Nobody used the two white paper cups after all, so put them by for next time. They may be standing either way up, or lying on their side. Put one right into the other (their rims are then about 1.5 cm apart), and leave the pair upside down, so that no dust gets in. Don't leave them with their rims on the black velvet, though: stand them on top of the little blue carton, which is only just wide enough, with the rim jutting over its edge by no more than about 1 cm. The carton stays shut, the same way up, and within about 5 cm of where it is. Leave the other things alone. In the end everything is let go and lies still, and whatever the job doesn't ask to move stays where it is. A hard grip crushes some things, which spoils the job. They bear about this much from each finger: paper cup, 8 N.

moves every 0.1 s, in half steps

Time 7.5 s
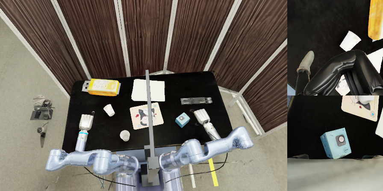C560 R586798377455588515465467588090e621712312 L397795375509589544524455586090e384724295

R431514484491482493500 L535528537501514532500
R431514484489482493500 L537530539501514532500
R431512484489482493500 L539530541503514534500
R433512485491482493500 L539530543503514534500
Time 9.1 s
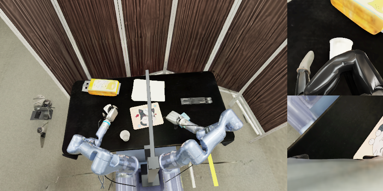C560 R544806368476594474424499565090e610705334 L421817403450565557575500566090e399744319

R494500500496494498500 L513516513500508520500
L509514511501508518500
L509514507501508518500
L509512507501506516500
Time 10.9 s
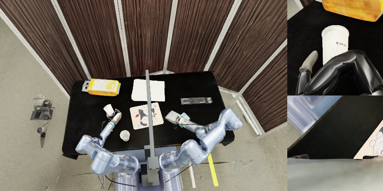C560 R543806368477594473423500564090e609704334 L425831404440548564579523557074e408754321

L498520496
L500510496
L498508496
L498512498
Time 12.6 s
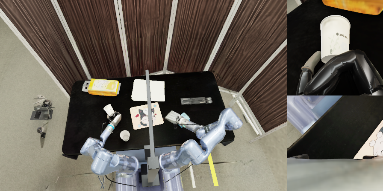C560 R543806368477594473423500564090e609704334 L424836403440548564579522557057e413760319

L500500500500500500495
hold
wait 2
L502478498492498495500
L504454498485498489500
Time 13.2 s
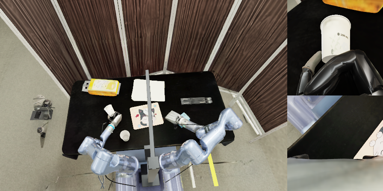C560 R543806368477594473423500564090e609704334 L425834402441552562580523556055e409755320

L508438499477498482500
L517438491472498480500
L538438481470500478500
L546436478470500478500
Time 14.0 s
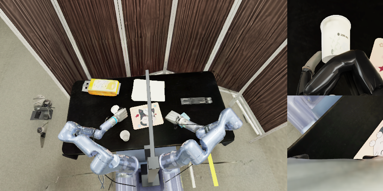C560 R543806368477594473423500564090e609704334 L445811392463587532586519548054e397717329

L557468470479498486500
L537478483487500491500
L537482483487500491500
L548482474483500489500
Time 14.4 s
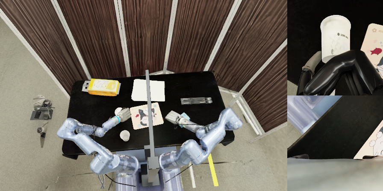C560 R543806368477594473423500564090e609704334 L454807386469593521587518546054e399710331

L567472469481500484500
L542482481487500489500
L542486479487500489500
L552488472483500489500
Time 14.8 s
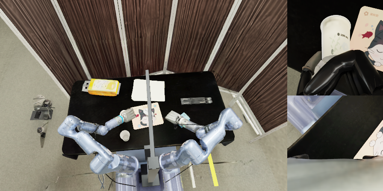C560 R543806368477594473423500564090e609704334 L464804381478597510588516545054e401706333

L569484467479502484500
L542490479487500491500
L542494479487500491500
L555498470481500486500
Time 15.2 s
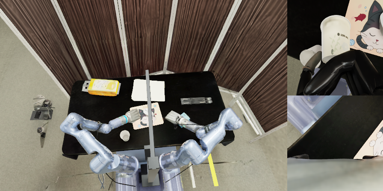C560 R543806368477594473423500564090e609704334 L474802376486599498589513543054e404705336

L567498465479502484500
L565502465477500484500
L567506465475500482500
L556508472479500484500
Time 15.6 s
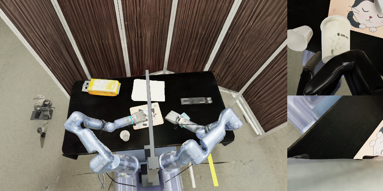C560 R543806368477594473423500564090e609704334 L487803369498598481590510542054e407708339

L552514474479502484500
L550518474477500482500
L542516477481500486500
L533516483483500487500
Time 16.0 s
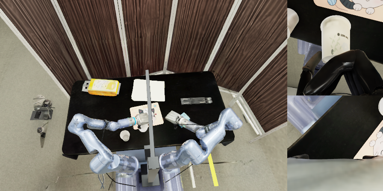C560 R543806368477594473423500564090e609704334 L496806364509594467591506541054e406717338

L527516488483500487500
L519516489485500489500
L519512491489502491500
L515508493493500493500
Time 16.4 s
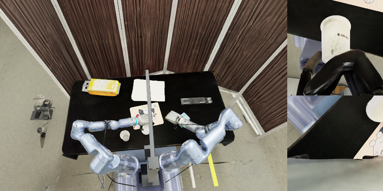C560 R543806368477594473423500564090e609704334 L500809361515589458592503540054e404729334

L508508495491500493500
L506510498487500491500
L506512498485500489500
L508510495485500489500
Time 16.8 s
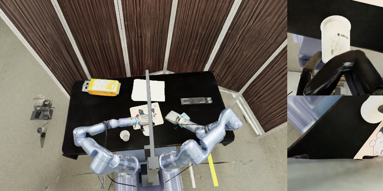C560 R543806368477594473423500564090e609704334 L502812361520585450592501539054e403740328

L508508495487498491500
L504502498493498493500
hold
hold
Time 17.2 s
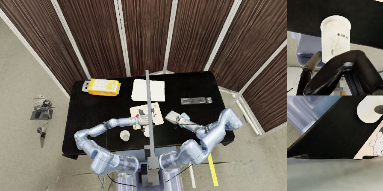C560 R543806368477594473423500564090e609704334 L502813360523581447592500540054e404746325

hold
hold
L500518504
L500532502
L500530498500500500500
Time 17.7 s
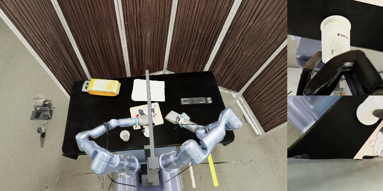C560 R543806368477594473423500564090e609704334 L502816361523582447592500540054e405749323

L500522498
L500520500
L500518500
L500516500
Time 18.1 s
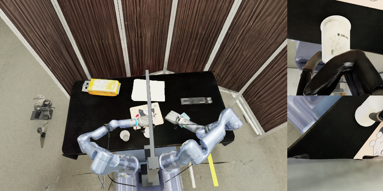C560 R543806368477594473423500564090e609704334 L502820361523582447592499540054e407752321

L500514500
L500514498
L500514500
L500510500
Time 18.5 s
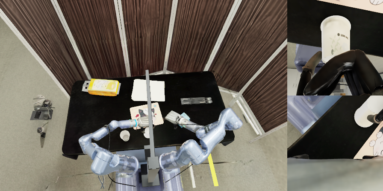C560 R543806368477594473423500564090e609704334 L502823361523582447592499540054e408755320

hold
hold
hold
hold
L500500500500500500540
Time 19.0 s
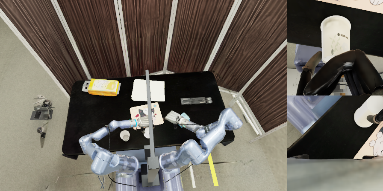C560 R543806368477594473423500564090e609704334 L502823361523582447592499540060e408755320

L500498500500500500540
L500478500500500500529
L500458500500500500512
R470502494 L488454499506494504507
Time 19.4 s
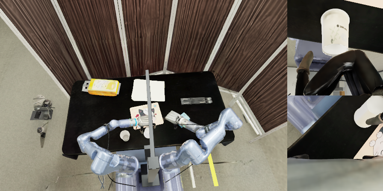C560 R543806368478594473423500564090e609705335 L502818360525581447591499541091e406750322

R443502489 L474458496509486509500
R439500487 L472470498509486507500
R443502491 L456482498509488507500
R435504491 L437490489507484507500
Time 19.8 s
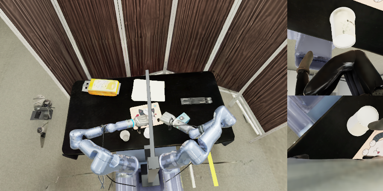C560 R531807366478594474423500564090e604710341 L495812359526585454587500550092e398737323

R425504484 L427490486509482507500
R451502490 L450494492506488504500
R452504492 L450496492504490504500
R442508493 L437496487506488504500
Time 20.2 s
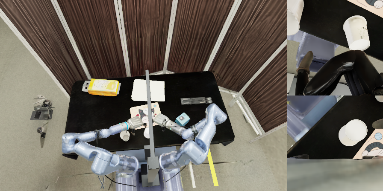C560 R520808364478594473423500564090e596717348 L484810357527588460582501558092e392731315

R427506484 L425498486507484507500
R451504490 L448498492504490504500
R458510493 L451500490504490504500
R458518495 L443500489508488505500
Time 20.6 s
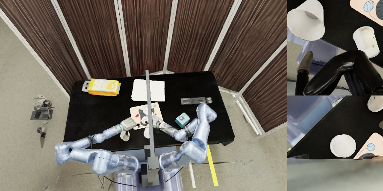C560 R509810362478594473423500564090e587724353 L472810355528590466576501565092e387731301

R454518492 L441502485506488504500
R464514495 L455502490504490502500
R480506498 L476500494502494502500
R494502502 L482504495502492502500e500498474
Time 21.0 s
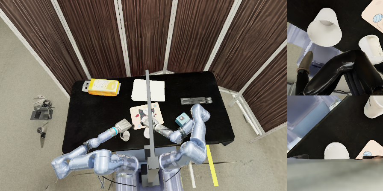C560 R503813360477594473423500564090e580729355 L464811354528591470571501570092e387735286

R500500504 L480506494506492504500e502498474
L478510494508492505500
L486504495504492502500
L488504495502494502500
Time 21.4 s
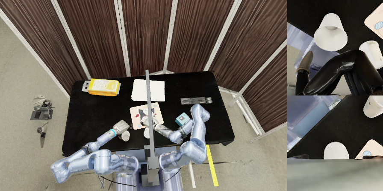C560 R503813361477594473423500564090e580729355 L460812353527593474567500574092e387735281

L488504497504494502500
L488504495504492502500
L488504495502494502500
L494502496e505506482
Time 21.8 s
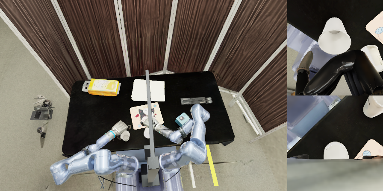C560 R503813361477594473423500564090e580729355 L457813352526594478565500576092e387734280

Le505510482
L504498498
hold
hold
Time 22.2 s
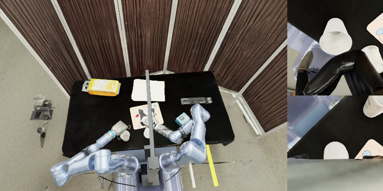C560 R503813361477594473423500564090e580730355 L457813352527594477564500577092e388736277

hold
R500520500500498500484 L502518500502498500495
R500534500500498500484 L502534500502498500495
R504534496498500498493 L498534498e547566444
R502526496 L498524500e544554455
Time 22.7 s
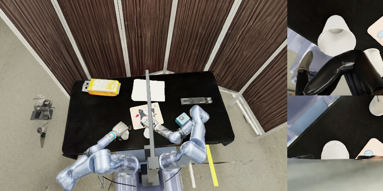C560 R503818361478594474423500564074e580733354 L458818352526594479564500577092e394744271

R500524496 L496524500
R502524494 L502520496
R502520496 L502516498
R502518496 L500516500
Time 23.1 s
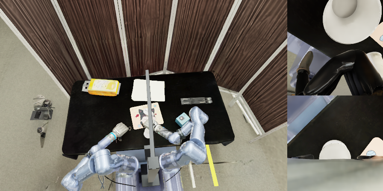C560 R503821361478594473423500564074e579735353 L458822352526594479564500577092e399749267

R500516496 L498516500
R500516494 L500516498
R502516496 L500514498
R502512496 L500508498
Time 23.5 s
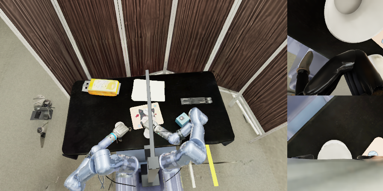C560 R503824361478594474423500564074e579738353 L458825352527594478564500577092e401752266

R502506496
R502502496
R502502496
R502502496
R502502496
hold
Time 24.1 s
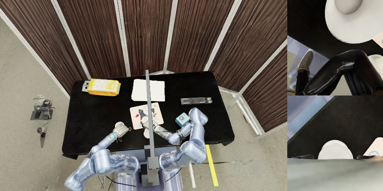C560 R503824361478594473423500564074e579738352 L457825352527594478563500577092e402753266

hold
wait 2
L500498500500500500508
L500498500500500500508
L500480502
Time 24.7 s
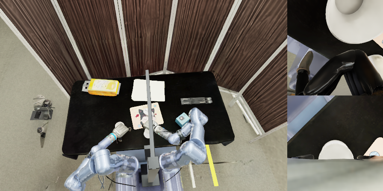C560 R503825361478594473423500564074e579738352 L457824352528594478563500578092e400751267

L500462502
L493446511
L486438519
L473452540
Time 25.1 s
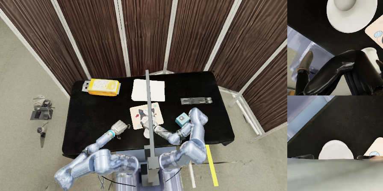C560 R503825361478594473423500564074e579738352 L456814355528593478563500578092e391741273

L466474549
L468484546
L481486531
L488498525
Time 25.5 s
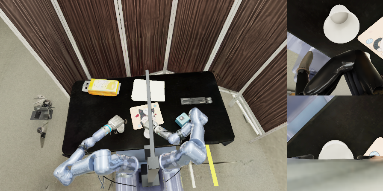C560 R503825361478594473423500564074e579738352 L450811363526594479563500577092e390741277

L488506523
L490506521
L493504517
L495504514
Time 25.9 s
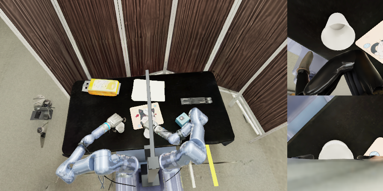C560 R503825361478594473423500564074e579738352 L447812367527594478563500577092e391744279

L495504512
L495504512
L495502514
L495502512
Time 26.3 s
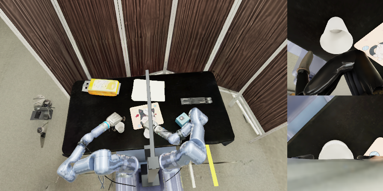C560 R503825361478594473423500564074e579738352 L446813369527594478563500577092e392745280

L498500506
hold
hold
hold
L502518500498502498495
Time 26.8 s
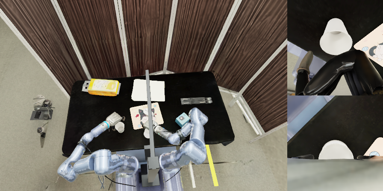C560 R503825361478594473423500564074e579738352 L445814370527594478564500577092e393746281

L504534500498502498495
L504530498
L504524498
L500522500
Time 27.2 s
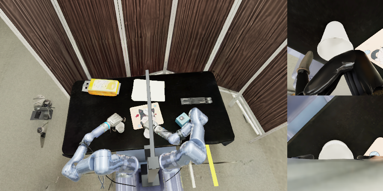C560 R503825361478594473423500564074e579738352 L446819370527594478564500577092e396751281

L500522498
L500516500
L500514500
L500514500
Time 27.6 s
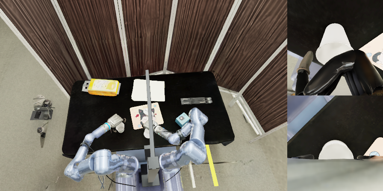C560 R503825361478594473423500564074e579738352 L446823370527594477564500577092e398754281

L500516500
L500514500
L500508500
hold
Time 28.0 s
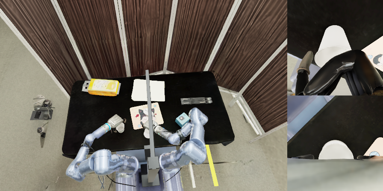C560 R503825361478594473423500564074e579738352 L446825370527593477564500577092e399756281

hold
hold
R500500500500500500495 L500500500500500500495
R500500500500500500495 L500500500500500500495
R500500500500500500491 L500500500500500500491
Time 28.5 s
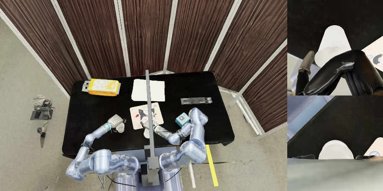C560 R503825361478594473423500564068e579738352 L446825370527593477564500577086e399756281

R500500500500500500491 L500500500500500500491
R500500500500500500491 L500500500500500500491
R500500500500500500493 L500500500500500500491
L500500500500500500491
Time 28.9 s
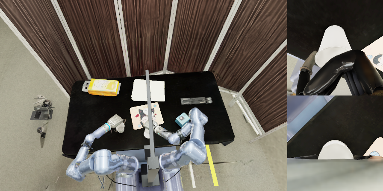C560 R503825361478594473423500564056e579738352 L446825370527593477564500577070e399756281

L500500500500500500494
hold
hold
hold
R512470503 L500480500499496492500
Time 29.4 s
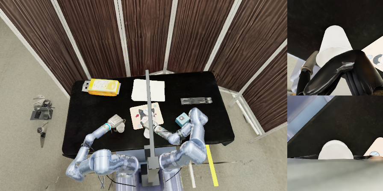C560 R503824361478594472423501564056e580736352 L446824370529593477564499577067e399755281

R523442508 L500462500495494484500
R540444521 L498464504494494479500
R556462529 L498476504494494477500
R566474525 L498484504492492475500
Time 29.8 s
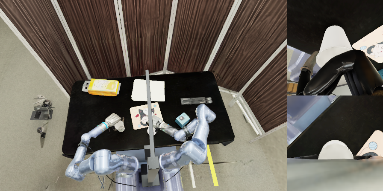C560 R512814364477594473423500564056e588725352 L446819370543587475559494580067e399755280

R566476523 L502482506492492473500
R566478525 L501482508494494475500
R568480526 L503480508494494475500
R543488517 L504486504495496486500
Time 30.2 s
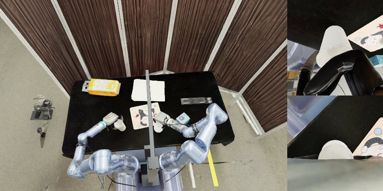C560 R525810369477594473423500564056e599714346 L446816372558577473554489584067e400757282

R543490515 L502486506495496486500
R553484518 L501484510494494479500
R572482532 L499480514494492475500
R541488519 L502486506497496484500
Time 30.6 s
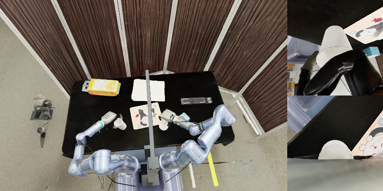C560 R535807373477593472423500564056e605707340 L445813373569568473548485586067e401758284

R543490517 L501486508495496484500
R553486520 L501482510494496479500
R574486532 L499478514494494477500
R541492517504496498500 L501486508497496486500
